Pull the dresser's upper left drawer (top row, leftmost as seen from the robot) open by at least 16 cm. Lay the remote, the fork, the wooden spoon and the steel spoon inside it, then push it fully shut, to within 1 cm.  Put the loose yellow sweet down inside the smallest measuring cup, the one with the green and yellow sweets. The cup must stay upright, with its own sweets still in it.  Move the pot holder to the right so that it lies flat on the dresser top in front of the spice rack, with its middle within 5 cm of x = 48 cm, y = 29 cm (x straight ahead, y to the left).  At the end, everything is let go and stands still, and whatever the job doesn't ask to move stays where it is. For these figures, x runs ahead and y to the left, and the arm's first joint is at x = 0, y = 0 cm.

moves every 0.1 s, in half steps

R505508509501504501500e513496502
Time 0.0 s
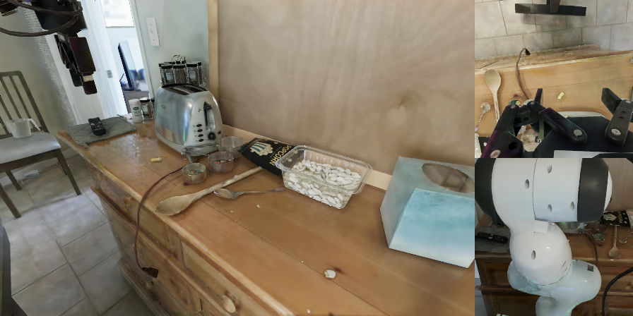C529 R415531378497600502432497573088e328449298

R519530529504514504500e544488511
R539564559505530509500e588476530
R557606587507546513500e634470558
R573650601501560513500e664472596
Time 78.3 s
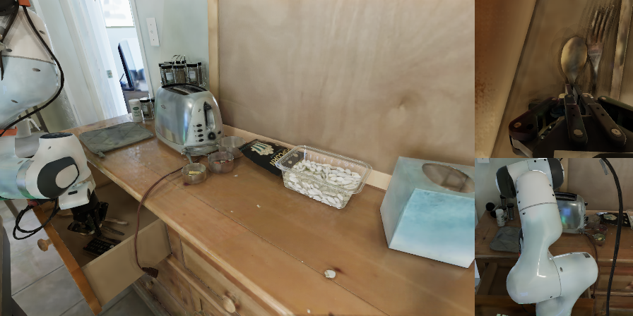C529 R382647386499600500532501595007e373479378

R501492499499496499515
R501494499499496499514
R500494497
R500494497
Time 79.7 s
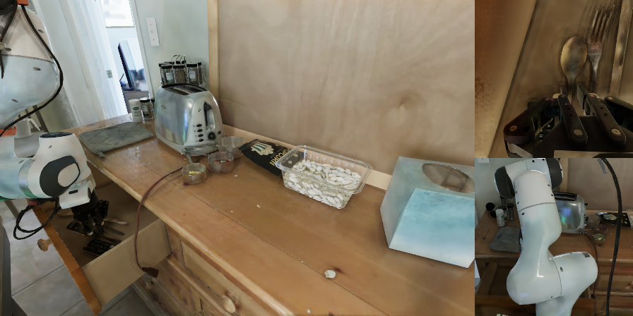C529 R382647386499600500530501595021e372479378

R499496499
R497498497
hold
hold
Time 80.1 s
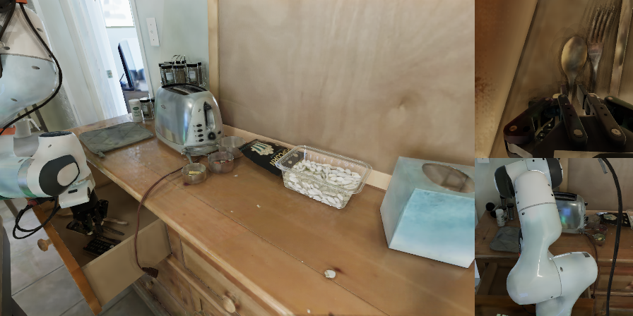C529 R382646386499600499530501595021e371478378

hold
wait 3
R501482501
R500464503
R474432516
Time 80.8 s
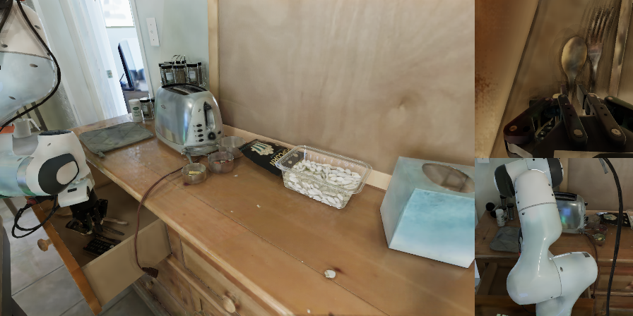C529 R382644386500600499530501595021e371476376

R451406530
R422388543
R401380549
R382374547
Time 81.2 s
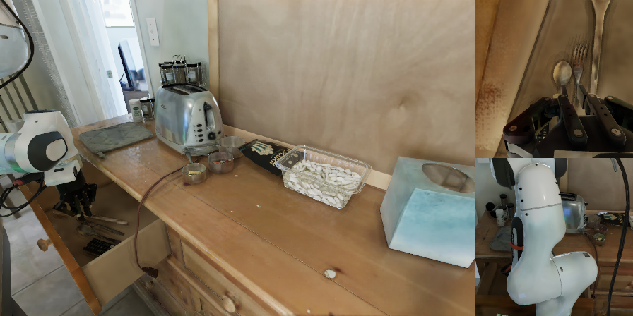C529 R371631393499600499529502596021e364463365

R370372543
R367372542501498499500
R370372545501496499500
R375382530500486494495
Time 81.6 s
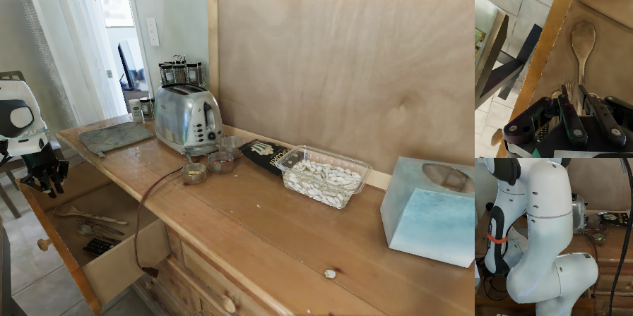C529 R348614400499600498528502596020e353451347

R372392516497474491495
R371428470491456481485
R365456435485442475488
R388508433481434474487
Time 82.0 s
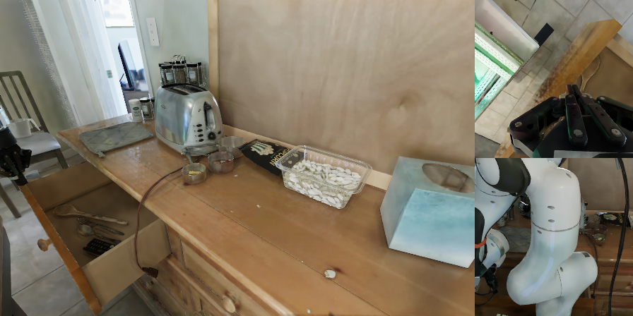C529 R329603395511599493506506600003e342446333

R415548445481428474500
R453576479482436481500
R470594503480446491500
R479588525480458497500
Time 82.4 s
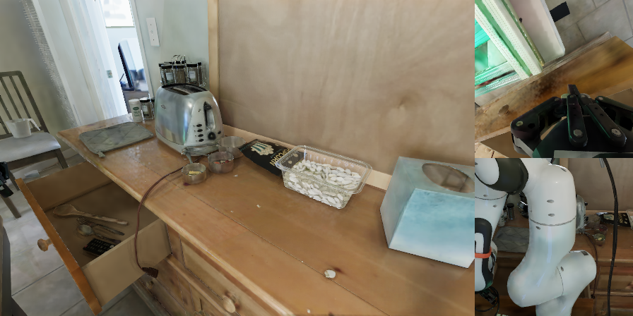C529 R325608389528596495475512596000e341448338

R486576535483464497500
R492558541487468495500
R494542544490468493500
R501532548493470490500
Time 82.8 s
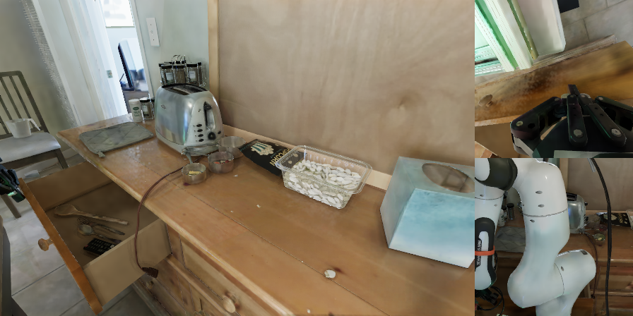C529 R328616393536593495459520589000e344453353

R510526557495470489500
R529526577499468484500
R544526593503464480500
R553530606505462476500
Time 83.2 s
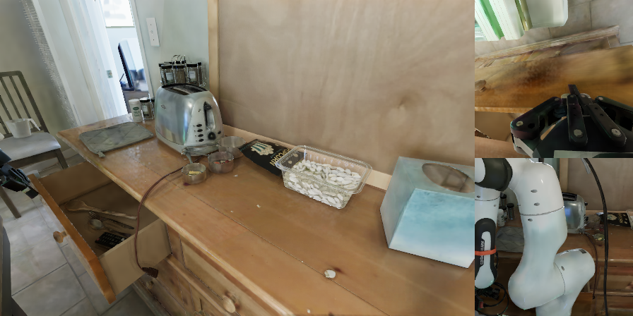C529 R335617401546589503447525581000e343456358

R557532611506462475500
R555536611505464473500
R553538609505464473500
R550540606504464475500
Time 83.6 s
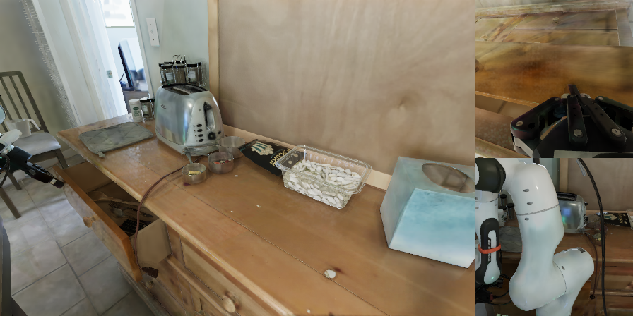C529 R347617416559579518437530572000e343460364

R549542602504464475500
R544544591504468477500
R540544581502474482500
R532544569502482487500
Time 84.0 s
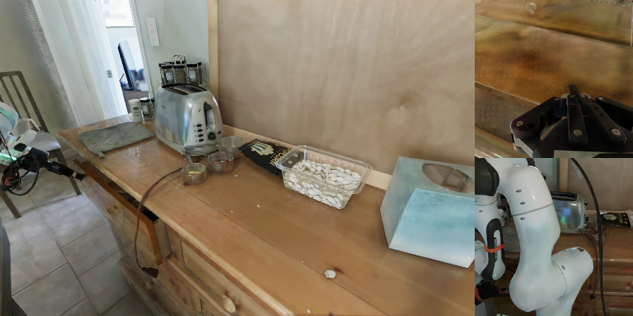C529 R356618429565569531431536563000e343465370

R528544562502486490500
R520542547500490494500
R513542537500492497500
R506540527
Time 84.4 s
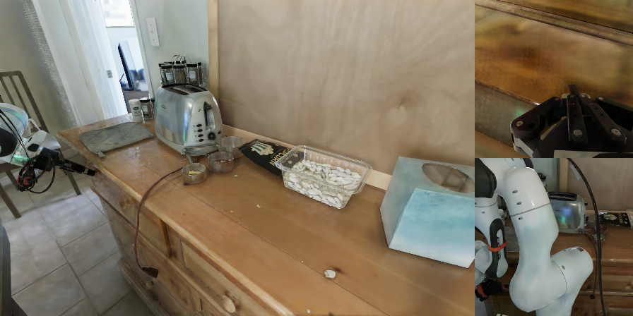C529 R362619436567564537431537562000e343468373

R502540520496496501500
R498540516494498503500e492528527
R498538513493498504500
R498538513493498504500
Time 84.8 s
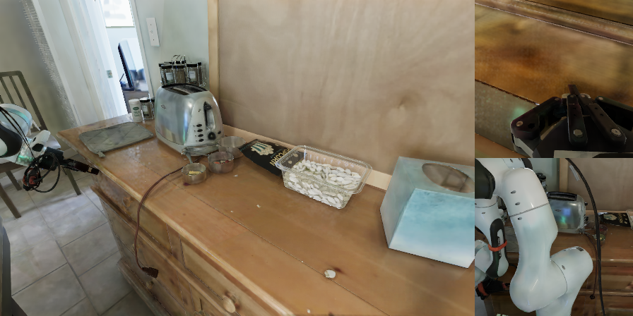C529 R363619438568563538431537562000e343469374

R498538513491498505500
R500538514491498505500
R501538518491498505500
R501538518491498505500
R501538518491498505500
R501538518491498505500
R501538518491498505500
R501538518491498505500
R501538518491498505500
R501538518491498505500
R501538518491498505500
R493534507491498505500
R482528495491498505500
R465516475488500508517
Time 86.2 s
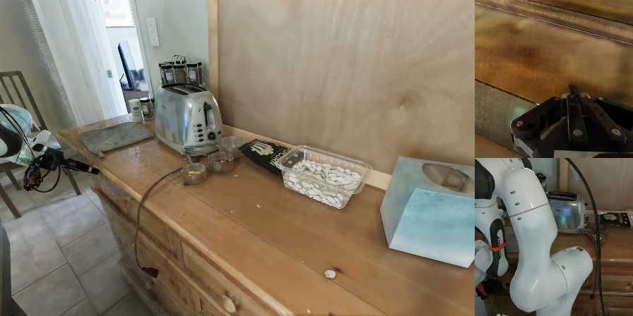C529 R363619439568563538431537562002e343468374

R449506455487502512517
R441498443482504516533
R438492434479504522524
R443490433478502523537
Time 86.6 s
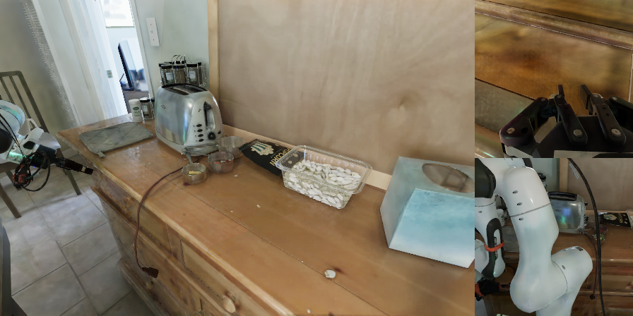C529 R358616435566566535431535564035e342465370

R448488433477502525527
R450488435475502523538
R450490435474504525529
R454496442478502523529
